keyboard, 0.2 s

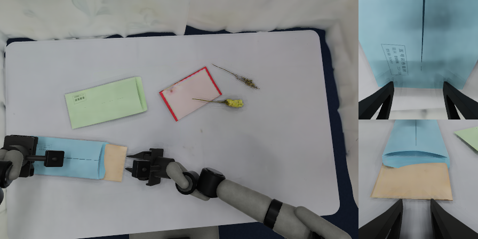R -102 730 -63, -90 42 9, 10 -1 100, 33. L -388 723 -37, -18 98 2, -8 0 -100, 59. Camera 742, 6 99 9, 100 -6 0

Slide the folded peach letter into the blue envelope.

R> a3 r2 x1 L> s1 x1
